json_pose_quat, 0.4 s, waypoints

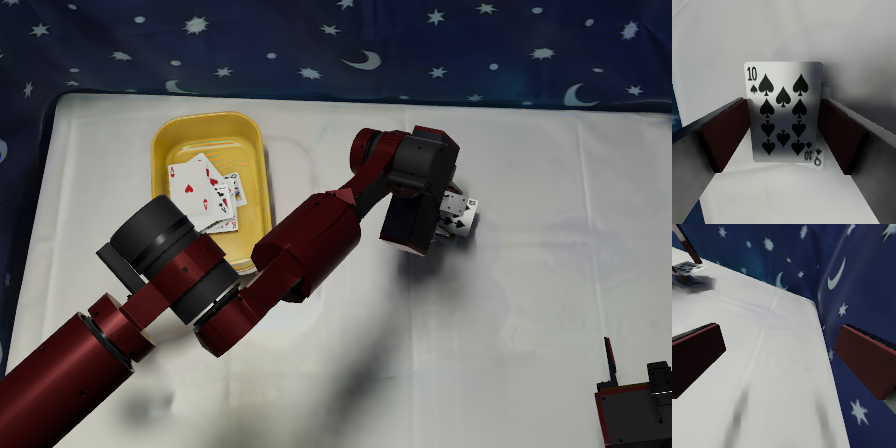R 319 -421 99, 94 1 -35, 12 -95 29, 92. L 525 -168 45, 14 -43 -89, -92 28 -28, 55. Camera 37 -20 1186, 38 1 -93, 3 -100 0
{"right": {"position": [0.319, -0.421, 0.099], "rotation": [0.088, 0.810, 0.132, 0.564], "gripper": 0.092}, "left": {"position": [0.525, -0.168, 0.045], "rotation": [0.068, 0.558, -0.798, 0.220], "gripper": 0.055}}

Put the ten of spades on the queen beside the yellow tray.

{"right": {"rotation": [0.088, 0.810, 0.133, 0.565]}, "left": {"position": [0.525, -0.169, 0.037], "rotation": [0.067, 0.558, -0.797, 0.221], "gripper": 0.068}}
